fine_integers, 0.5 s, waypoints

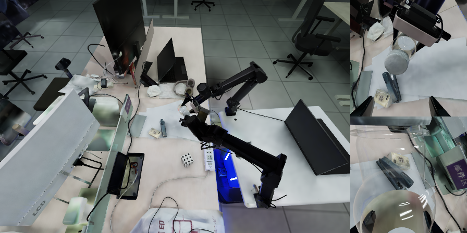R 372 -228 154, 83 33 -45, 55 -52 65, 54. L 353 -78 255, 13 -79 -60, -87 20 -45, 61. Camera 469 355 945, -4 -56 -83, -100 6 0
37243,-22753,15364,20655,13937,15043,5398,35260,-7759,25498,13593,-21381,11602,6108

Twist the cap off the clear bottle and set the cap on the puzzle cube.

36695,-21915,15661,20302,14464,14798,1296,35177,-9057,25817,12902,-21896,10974,5968
